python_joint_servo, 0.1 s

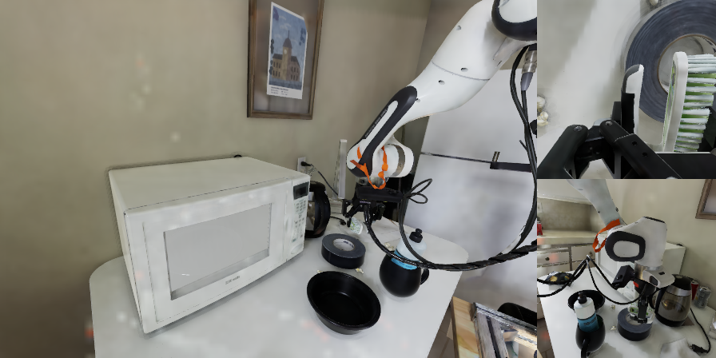R joints -13 14 -23 -136 13 150 11, 413 -310 116, 4 0 -100, 85 52 3, 69. Camera 258 462 495, 58 -77 -29, -79 -61 4
arm.servo_j([-0.230, 0.238, -0.403, -2.368, 0.225, 2.624, 0.193])
arm.gripper.move(0.069)

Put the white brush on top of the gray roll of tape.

arm.servo_j([-0.175, 0.281, -0.388, -2.317, 0.194, 2.584, 0.312])
arm.gripper.move(0.029)
